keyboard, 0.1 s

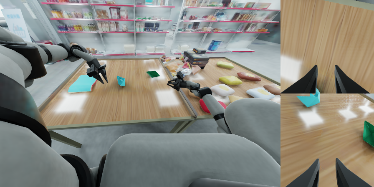R 248 412 525, -78 34 52, 46 -24 85, 23. L -220 308 402, 32 93 -19, -91 25 -32, 23. Base. Camera 563, 1 72 70, 100 -2 0

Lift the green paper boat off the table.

L> x1 B 5 0 -0.1
